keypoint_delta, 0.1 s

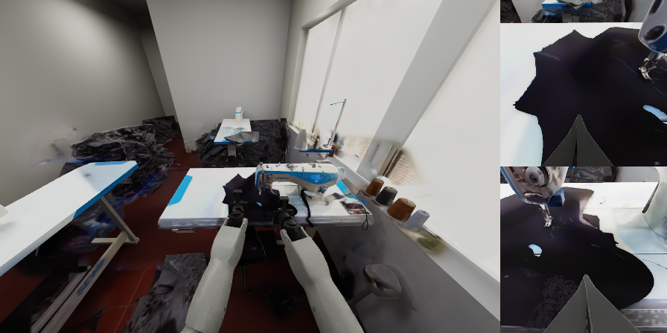R 159 620 509, -3 47 88, 100 0 3, 0. L -68 627 564, -4 47 88, 100 -1 4, 0. Base. Camera 666, 0 55 84, 100 0 0

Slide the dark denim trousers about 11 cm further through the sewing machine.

R503507502500500499500500499 L501507502500500499500500499 B500500500
